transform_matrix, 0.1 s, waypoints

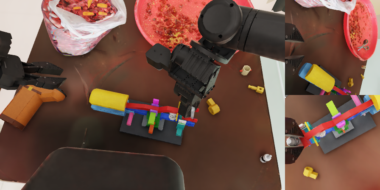R 364 -160 170, 0 -12 -99, 79 -61 7, 20. L 438 249 179, 37 -65 -67, -87 -50 0, 30. Camera 73 -45 819, 45 4 -89, 9 -100 0
right matrix: 0.610 0.792 -0.004 0.364 0.786 -0.606 -0.122 -0.160 -0.099 0.071 -0.993 0.170; gripper: 0.020
left matrix: 0.334 -0.867 0.370 0.438 -0.577 -0.499 -0.647 0.249 0.745 0.003 -0.667 0.179; gripper: 0.030

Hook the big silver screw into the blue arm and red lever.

right matrix: 0.613 0.790 -0.004 0.365 0.784 -0.608 -0.123 -0.159 -0.100 0.072 -0.992 0.170; gripper: 0.012
left matrix: 0.333 -0.867 0.370 0.438 -0.577 -0.498 -0.647 0.249 0.745 0.002 -0.667 0.179; gripper: 0.031
